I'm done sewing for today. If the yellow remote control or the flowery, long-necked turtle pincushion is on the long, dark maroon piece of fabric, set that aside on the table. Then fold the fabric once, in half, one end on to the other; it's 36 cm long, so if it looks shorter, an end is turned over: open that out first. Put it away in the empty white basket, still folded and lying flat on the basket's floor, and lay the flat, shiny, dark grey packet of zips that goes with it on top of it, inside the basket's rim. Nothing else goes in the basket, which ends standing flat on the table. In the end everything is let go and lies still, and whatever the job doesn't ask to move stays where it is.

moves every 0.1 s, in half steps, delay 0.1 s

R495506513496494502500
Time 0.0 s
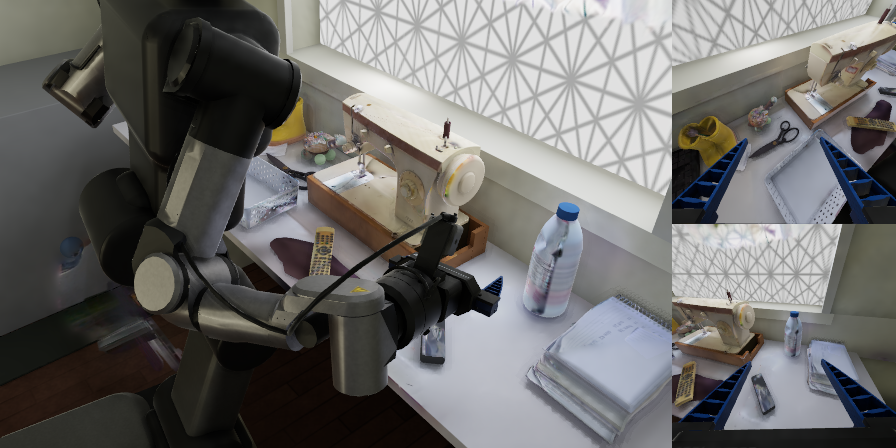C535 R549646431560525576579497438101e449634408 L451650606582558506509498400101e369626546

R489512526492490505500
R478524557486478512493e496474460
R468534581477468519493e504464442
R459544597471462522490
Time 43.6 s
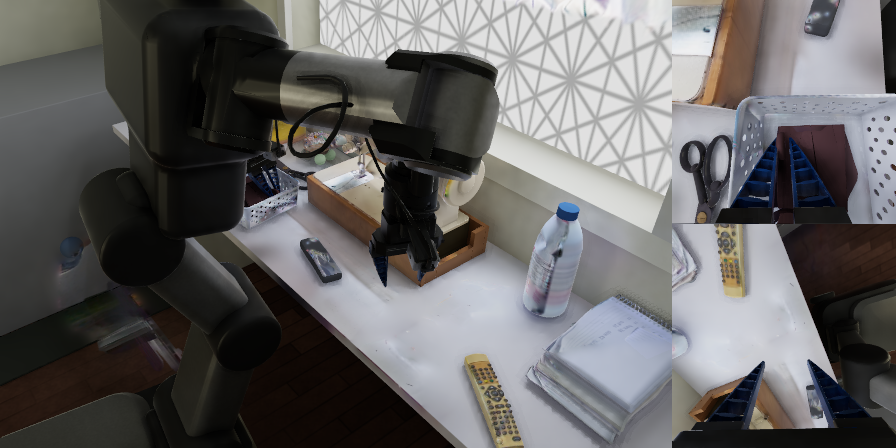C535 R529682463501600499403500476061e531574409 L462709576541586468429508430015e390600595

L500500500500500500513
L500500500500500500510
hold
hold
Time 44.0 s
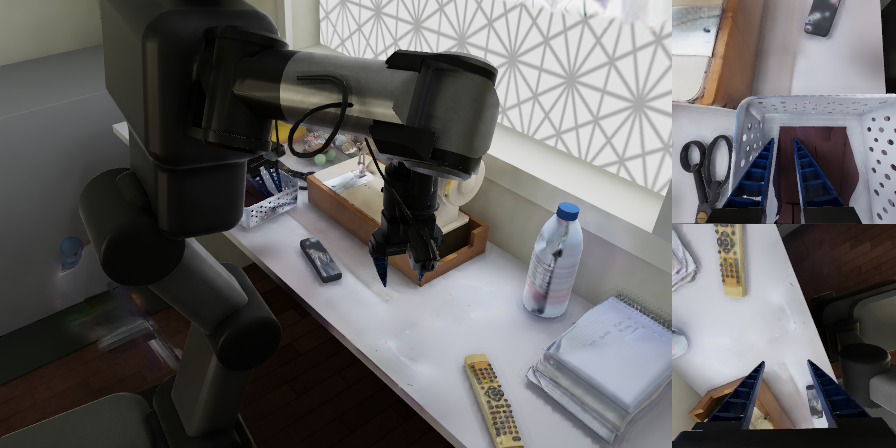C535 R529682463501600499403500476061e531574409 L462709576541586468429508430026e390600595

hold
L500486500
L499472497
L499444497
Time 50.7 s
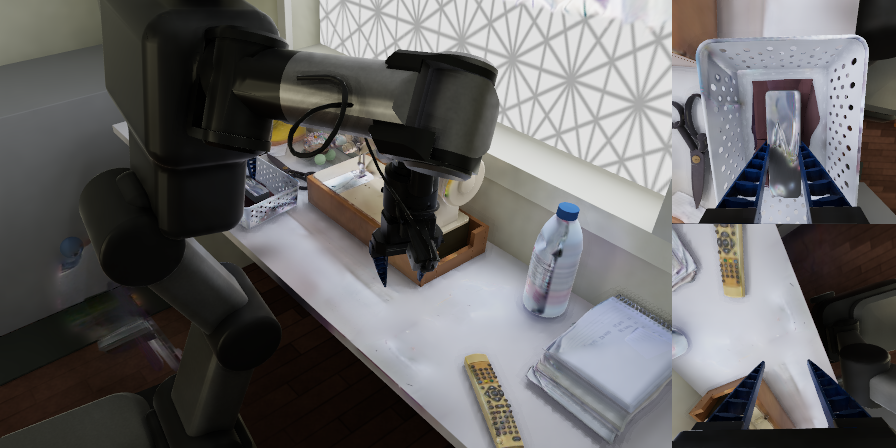C535 R529682463501600499403500476061e531574409 L443704582517597480426499433034e390586599

L506508501
L506504501
L506502501
L506500501
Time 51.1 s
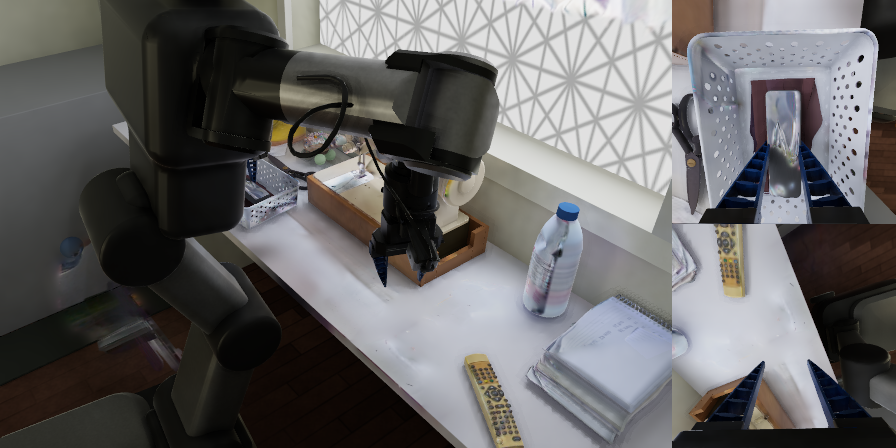C535 R529682463501600499403500476061e531574409 L444706582517597480426499433034e390588598

L503498502
L503498502
L504500500
L504500500
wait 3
L502500501501498498526
L502500501501498498526
L498500499500500500521
hold
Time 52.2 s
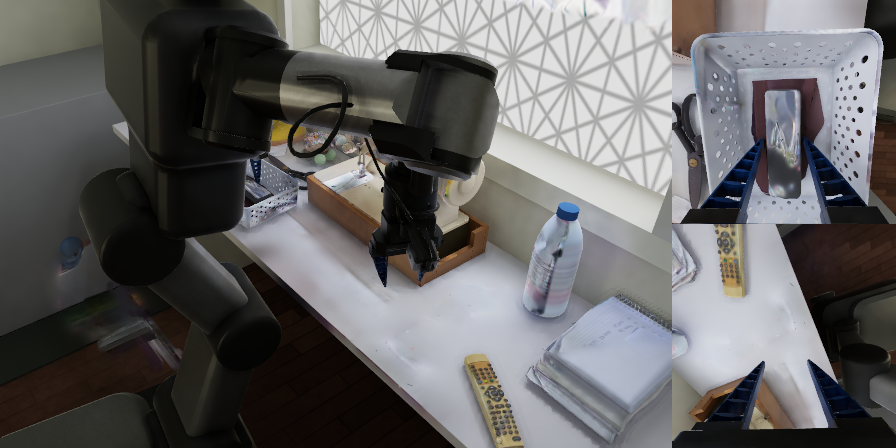C535 R529682463501600499403500476061e531574409 L444706582518597481426500433057e390589598

hold
hold
hold
L498488503
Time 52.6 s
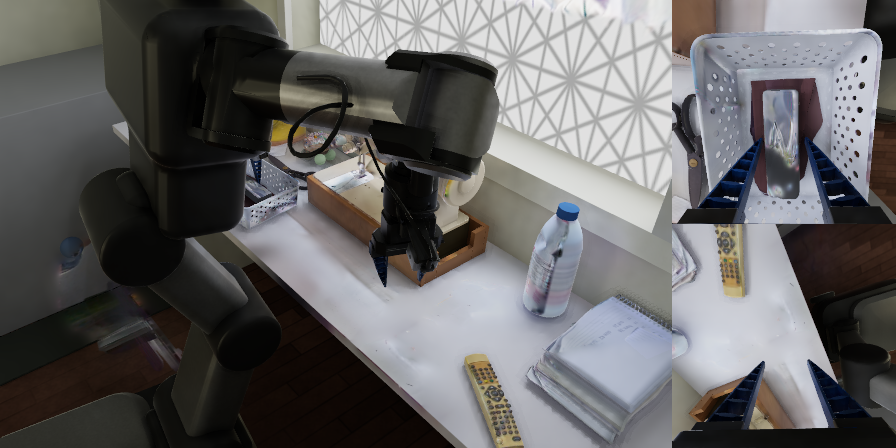C535 R529682463501600499403500476061e531574409 L444706582518597481426500433059e390588598

L497478505
L491456511
L486438512
L477424524494500494500
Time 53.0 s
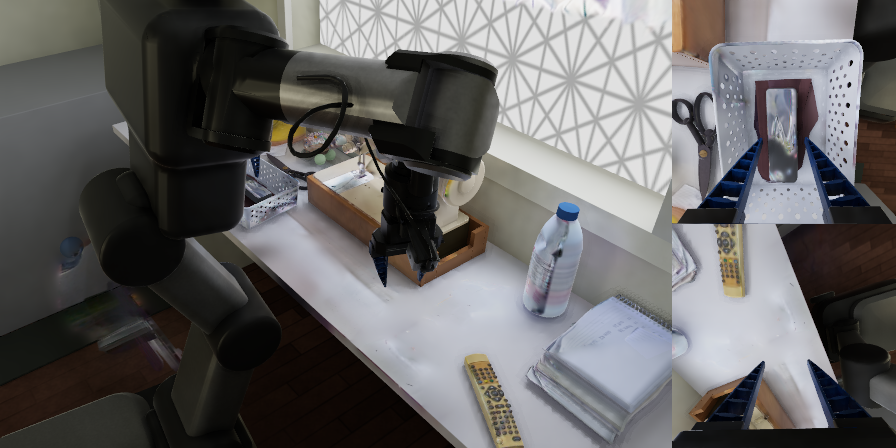C535 R529682463501600499403500476061e531574409 L443699584518596481426500433059e389581599

L472424523489502491500
L477450528495498497500
L477468519492496498500
L483468518491498492500
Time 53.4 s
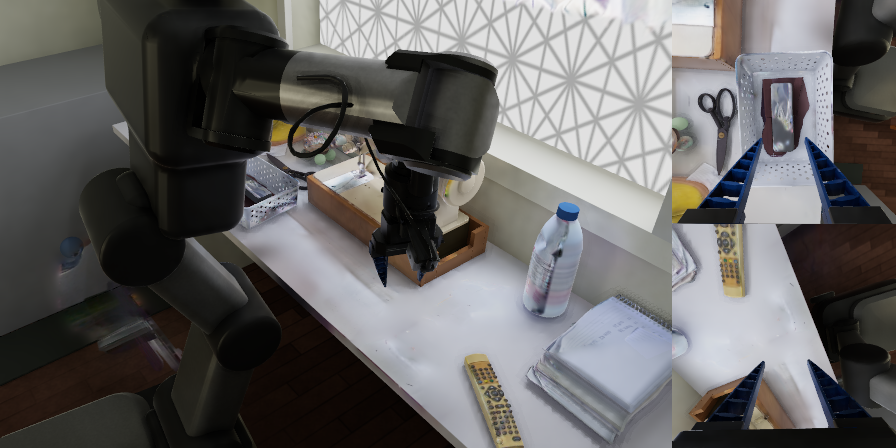C535 R529682463501600499403500476061e531574409 L439685587523593473425500434059e391562598

L475464527491496492500
L480464526492498490500
L481472521491496492500
L483476518491496495500
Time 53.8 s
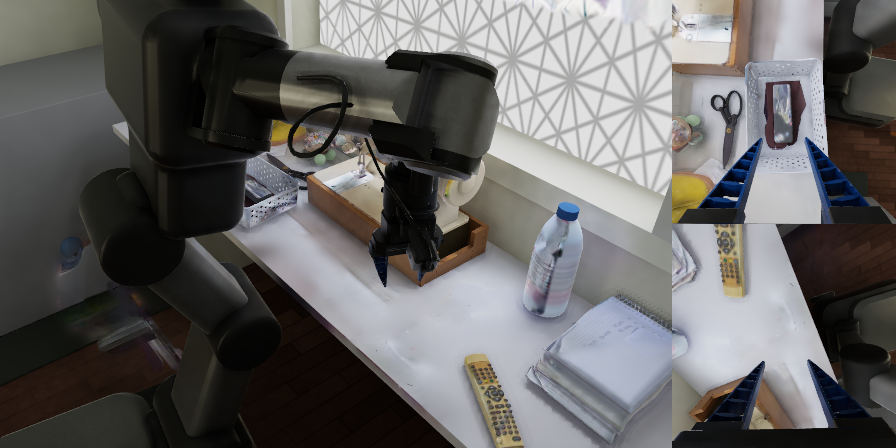C535 R529682463501600499403500476061e531574409 L436679591530590467425501434059e392556596

L491486511
L497496505
hold
hold
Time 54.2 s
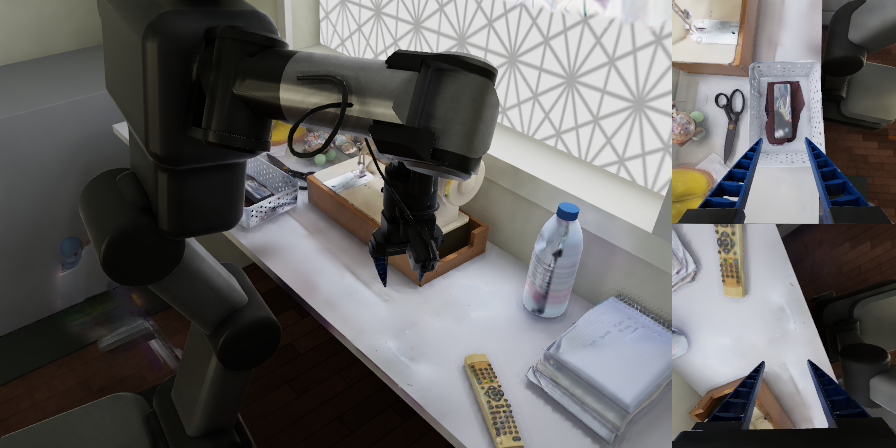C535 R529682463501600499403500476061e531574409 L434676593532588465426500433059e393554596

hold
hold
hold
hold
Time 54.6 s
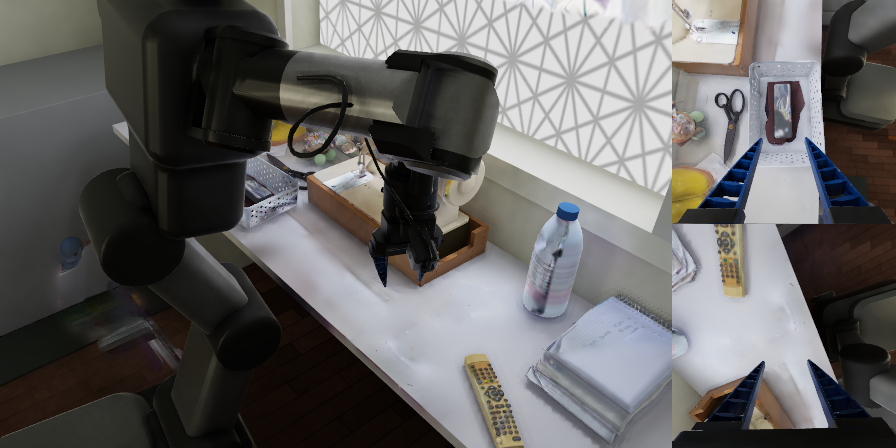C535 R529682463501600499403500476061e531574409 L434676593532588466426500433059e393554596

hold
hold
hold
hold
